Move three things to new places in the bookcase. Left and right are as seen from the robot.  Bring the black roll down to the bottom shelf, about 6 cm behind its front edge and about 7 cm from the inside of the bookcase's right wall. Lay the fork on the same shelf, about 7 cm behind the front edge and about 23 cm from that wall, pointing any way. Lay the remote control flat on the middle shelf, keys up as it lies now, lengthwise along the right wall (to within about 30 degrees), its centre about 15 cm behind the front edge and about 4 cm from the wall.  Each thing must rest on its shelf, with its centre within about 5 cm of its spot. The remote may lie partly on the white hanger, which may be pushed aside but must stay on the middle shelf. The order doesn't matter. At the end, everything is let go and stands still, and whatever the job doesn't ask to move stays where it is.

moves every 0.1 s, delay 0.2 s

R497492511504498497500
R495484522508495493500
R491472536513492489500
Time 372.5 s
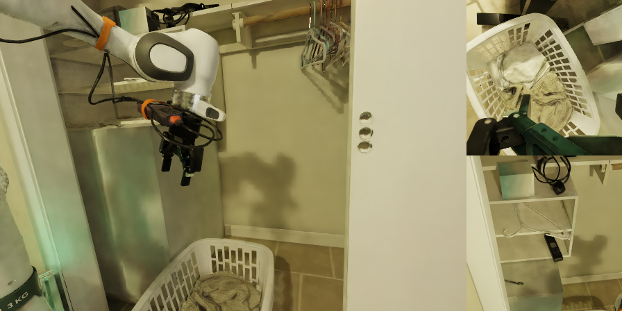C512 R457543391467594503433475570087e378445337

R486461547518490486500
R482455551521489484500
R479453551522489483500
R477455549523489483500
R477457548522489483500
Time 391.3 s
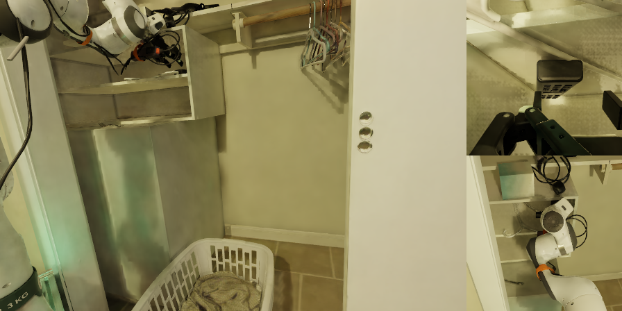C512 R437450527535553577410495544065e388448368

R490494436502501495522
R489487439502500496522
R493470448503498496520
R497454457504496497507
R504445471503494498500
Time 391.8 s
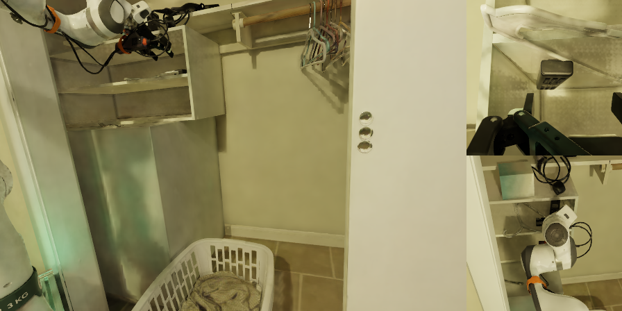C512 R431444511535549580409498541084e373445355

R508439484503493499500
R509434496502492499500
R510431505503491500500
R510435512503490500500
R510439515503489501500
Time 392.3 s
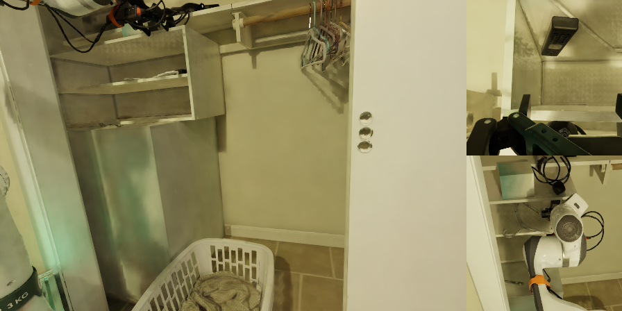C512 R432421502534544583407500537087e371445351

R508460514502491501500
R504477511501493501500
R500491508501494501500
R497497505500496500500
R495498502500496500500
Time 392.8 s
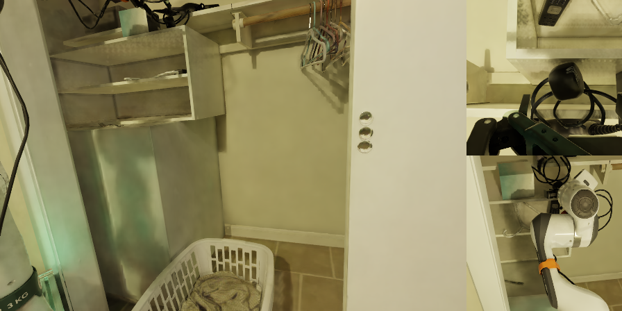C512 R436404505528542586405499531087e381445359

R495498500500497500500
R496499499
R497500500
R498501500
hold
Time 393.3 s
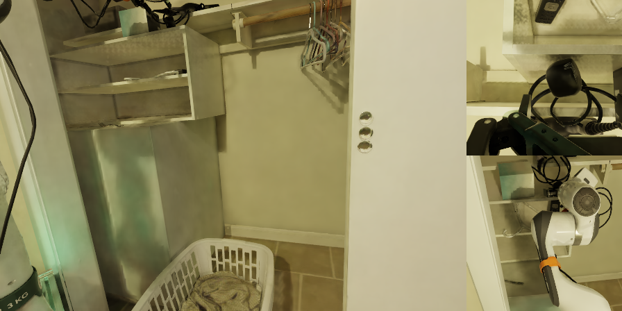C512 R435403505526542587404499529087e382446361

hold
hold
hold
hold
hold
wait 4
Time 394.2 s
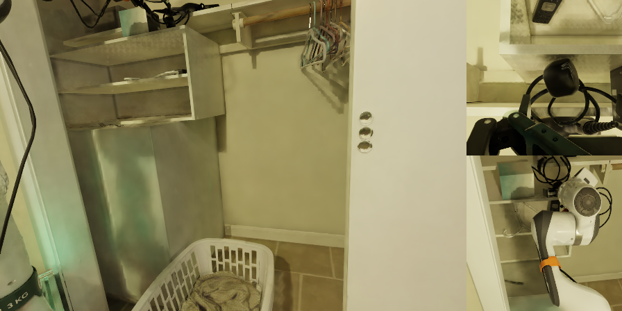C512 R435403506525542588404498528087e382446361

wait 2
R503506509
R506511519500499499500
R510515529
R514516536502499499500
R516514539503499498500
R515510538503500498500
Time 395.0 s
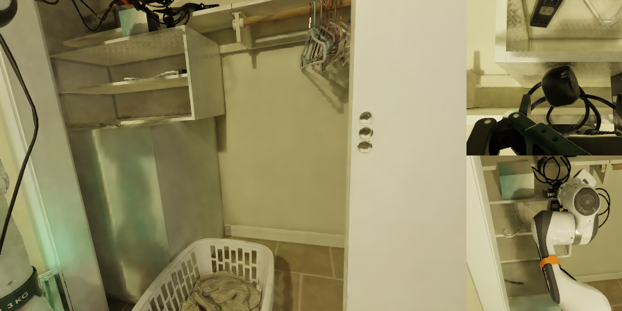C512 R436407509523543587404498526087e384446363

R511504531502500497500
R505498522502500498500
R501493515
R499491510502501498460
R498492508502501498460
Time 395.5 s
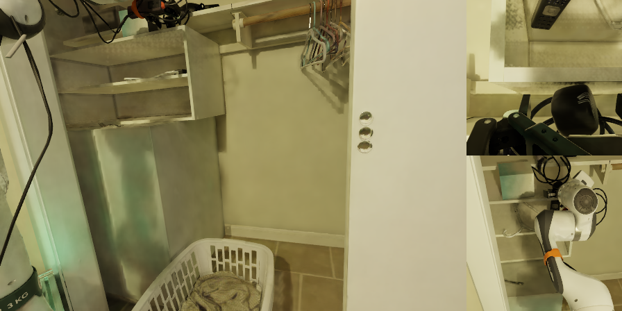C512 R440413518522542588403498525087e389448368

R498494507502501498460
R499495508501501499460
R500496507501501499460
R501497506501501500460
R502498503501501500460
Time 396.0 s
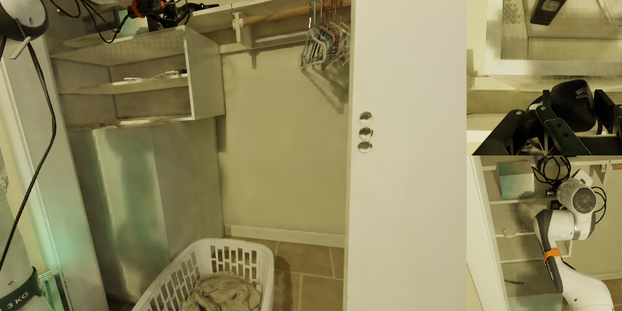C512 R440411519522541588403499525049e390449369

R502498501501501500460
R502499499
R501499498
R500500498
R499500498
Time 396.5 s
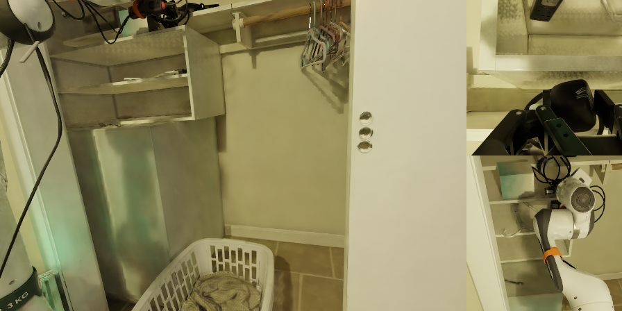C512 R440411521523540589403499525049e391449371

R498493495
R498487492
R497480489
R496477488
R497484491
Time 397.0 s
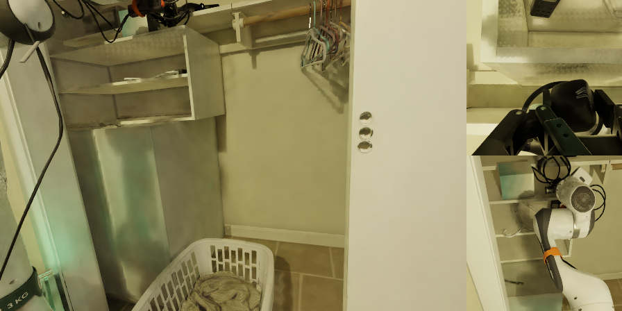C512 R440408520523539589403499526049e391449371

R498491496
hold
R501503503
R501504503
R500503502
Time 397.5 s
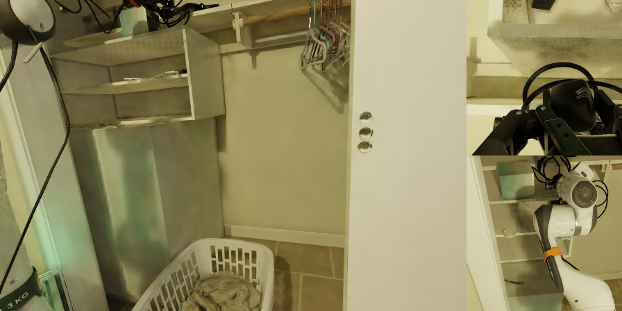C512 R439402517524539589404500526049e391449372

hold
hold
hold
hold
hold
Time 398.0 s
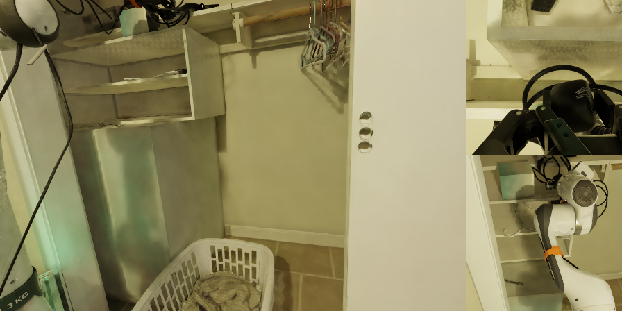C512 R439403518523540589403499526049e392450372

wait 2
R496503487500499500490
R492505473499498500490
R487507459499496500490
R486510446499496499490
R486514438498497498490
R487519435
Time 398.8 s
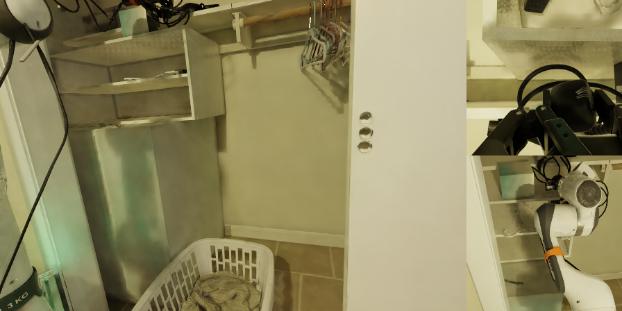C512 R437402515518540590402497521049e389449369

R488526436498499499490
R490531437498498499490
R492539441499498499490
R493544445499497500490
R494551452500497500490
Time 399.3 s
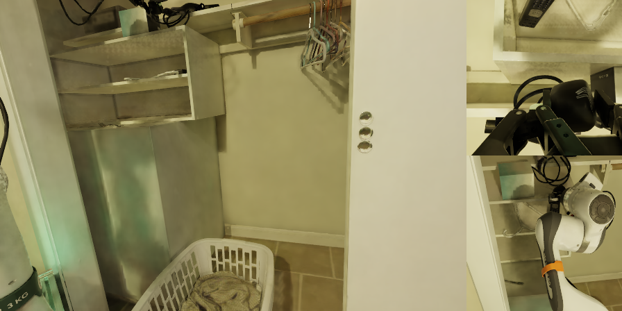C512 R431405498514541590401499516049e376445353

R495554458501497500490
R498556466502497500490
R500558471502497500490
R502558476502498500490
R503557478502498500490
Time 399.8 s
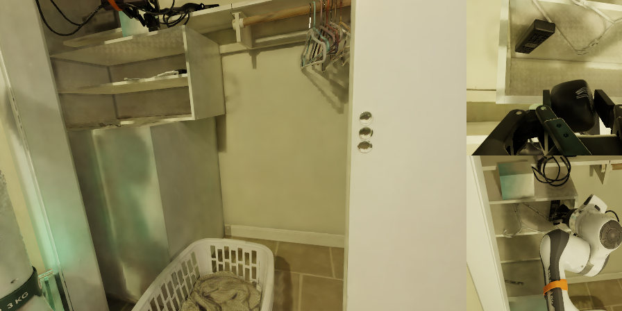C512 R428420487509544589400499510049e367445340

R503556480503498501490
R503555480503498501490
R503554479503498500490
R503553479503498500490
R503553479503498500490
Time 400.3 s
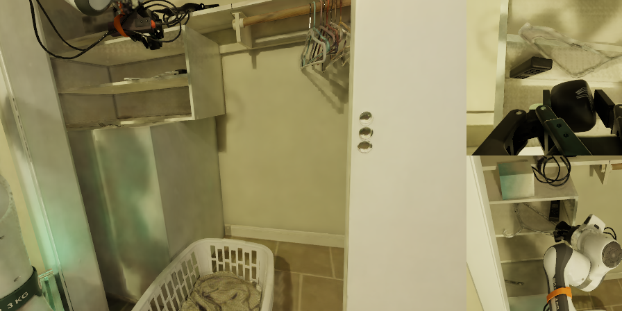C512 R429440486504545589400499505049e366446335

R504553479504499501490
R504552479504499501490
R504552478503499501490
R504552478503499500490
R504551478503499500490
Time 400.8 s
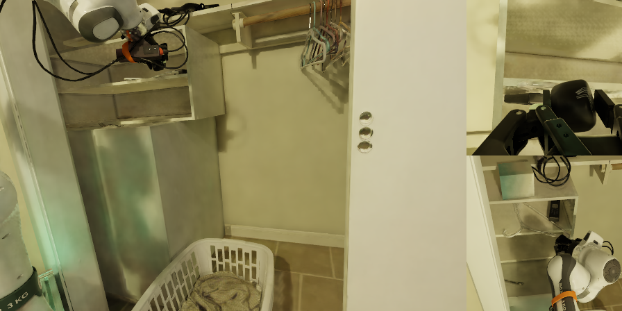C512 R429459486500545589400499500049e367446332

R505551479503499500490
R505552480503499501490
R506551486503500501490
R508551492503501501490
R510547504503504500490
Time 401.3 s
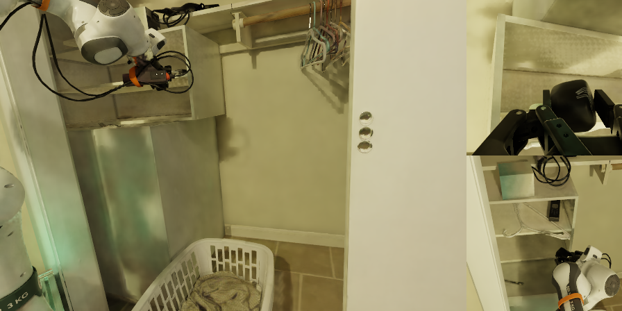C512 R429477484495545589400499495049e371446330

R513545515503506500490
R515537527502509500490
R516531534502510500490
R519521541503512500490
R520515544503513500490
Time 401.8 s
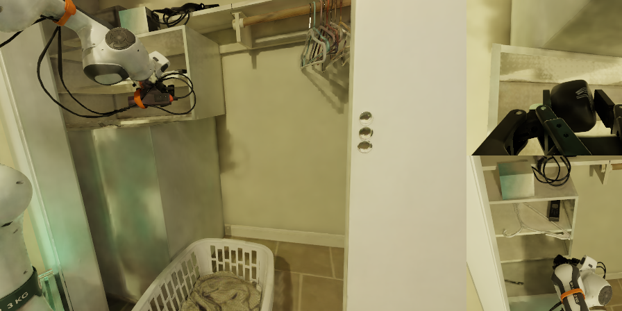C512 R429492490497543590400499497049e376445336

R521512546503513499490
R521512546502513499490
R521512544502513499490
R521512540502513500490
R520510530501512500490
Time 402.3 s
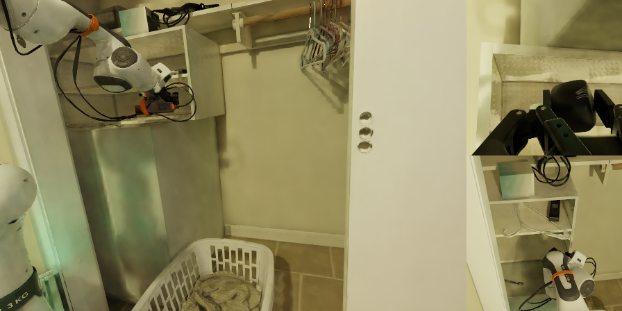C512 R431496507507540592400499508049e381445354

R520510523501510500490
R519509517500509500490
R518508512500509499490
R516507506500508499490
R514508503499507499490
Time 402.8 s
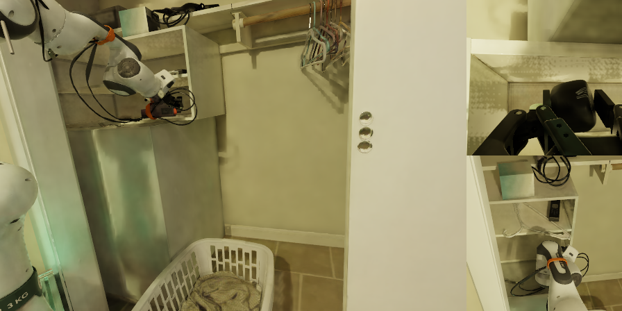C512 R433499521514538591401498516049e383448369

R514508501499506500490
R514508499499506500490
R514509499499506500490
R514509499499507500490
R514509499498506500490
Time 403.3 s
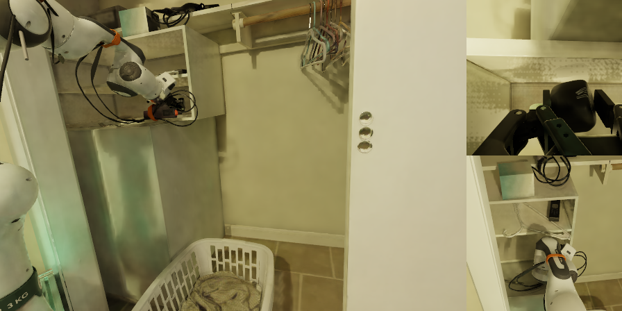C512 R434500526517537591402499519049e384450375

R514508497498506500490
R514507494498505500490
R514505492498505500490
R513504490499505500490
R513504490499505500490
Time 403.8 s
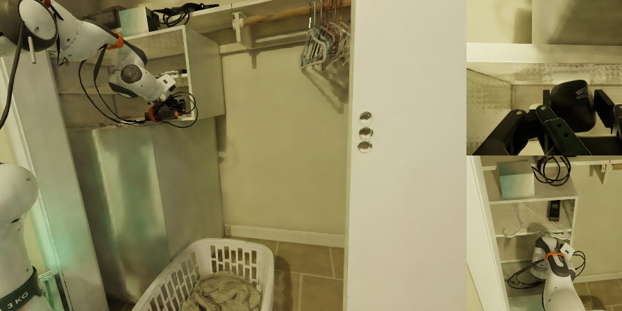C512 R434502528518538591402499520049e385451378

R512505490499505500490
R511504491499504500490
R508503494
R505501496
R503500498
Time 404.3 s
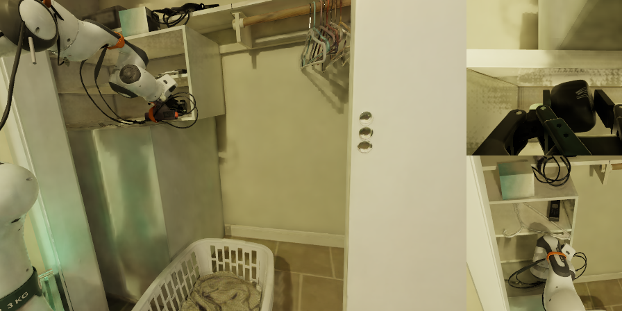C512 R437502526521538590403499524049e385451378

hold
hold
hold
hold
R500500499500500500522
R499500499500500500522
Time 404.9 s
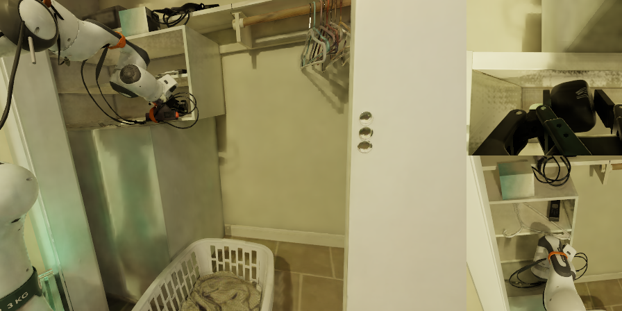C512 R438503526522538590403499525049e385451378

R499499500500500500522
R499499500500500500514
R496498487499499500500
R493497474498498500500
R488496461497496500500
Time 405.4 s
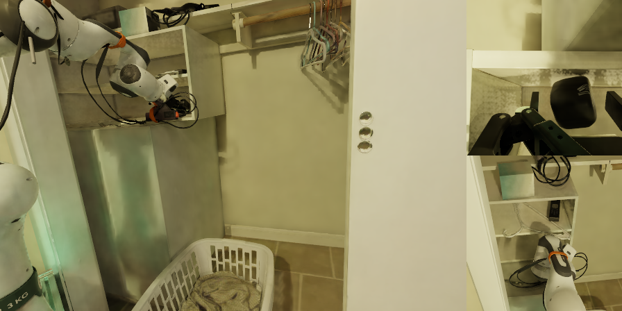C512 R438502526522538590403499525070e385451377

R482495450496494501500
R469495446496489503500
R460497445496485503500
R453499447496481503500
R450501450495478503500
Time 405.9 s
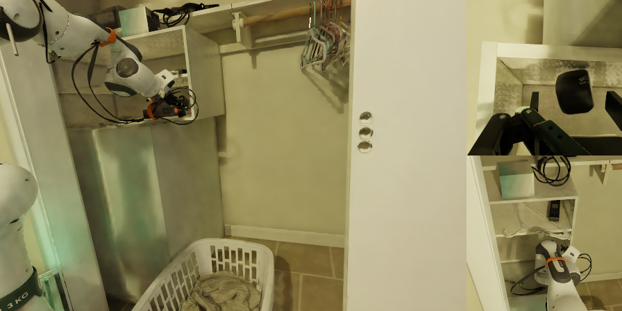C512 R437499518519540590402501520070e383448368

R449503453495477503500
R449505454494476503500
R449507456494476502500
R449507458493476502500
R448508462492476501463
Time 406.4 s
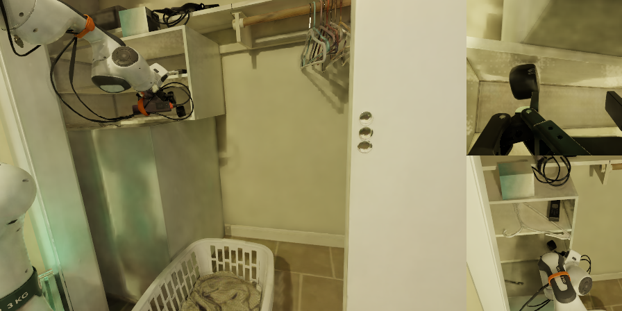C512 R421496507495542591400502493070e380444351

R447509466492476501463
R447511471491475500465
R447512474491475500482
R448513479491475499500
R449512483491475498500
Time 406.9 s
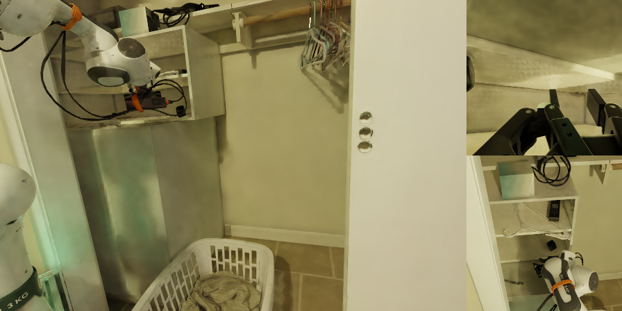C512 R404494500467545583408502462034e378444342

R464509487493482498500
R468510491493483497500
R470512493493484497500
R470514495493484497500
R478514497493488498500
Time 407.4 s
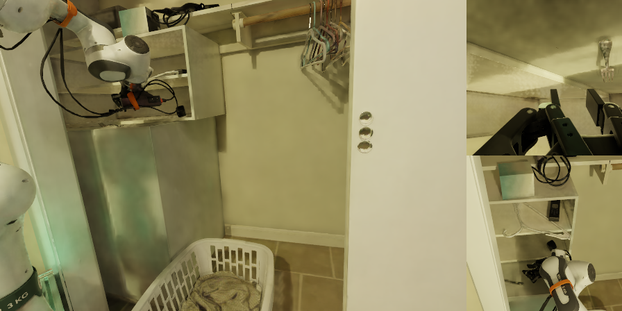C512 R389494496448550570420502440033e378444342

R482515498493489498500
R484515497493490498500
R485515497494490497500
R486515496494491497500
R487514496494491498500
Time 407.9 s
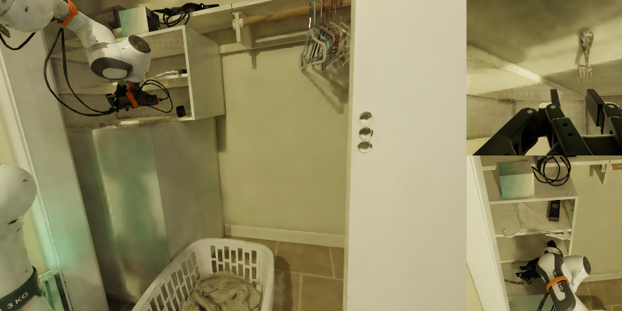C512 R381494496440552561429502429033e379444345

R487514495493492498500
R488514495493492498500
R490514495493493497500
R493515495494495498500
R495515495494496498500
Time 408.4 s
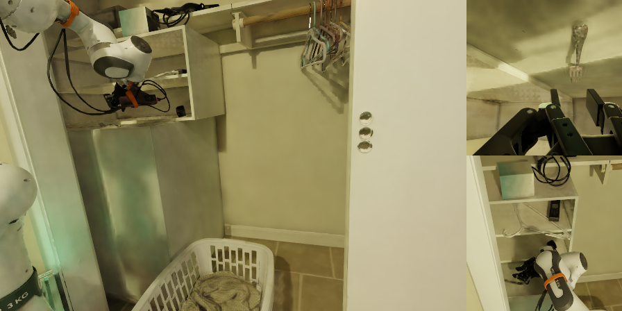C512 R377494496436553556435502424033e380444347

R497515494494497498500
R497514494494497498500
R498514494494497498500
R498514494494498498500
R498512495495499499500
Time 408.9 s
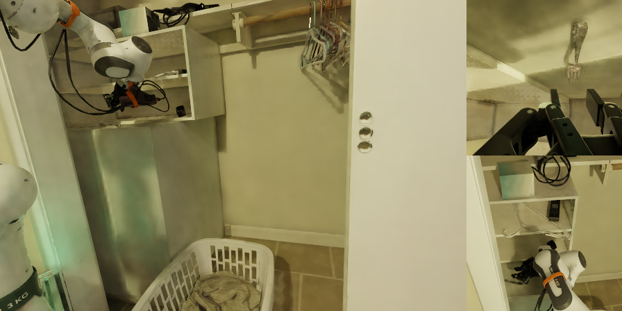C512 R376495497435554554437502422033e380444348

R498507497496500500500
R499503498497500501500
hold
hold
hold
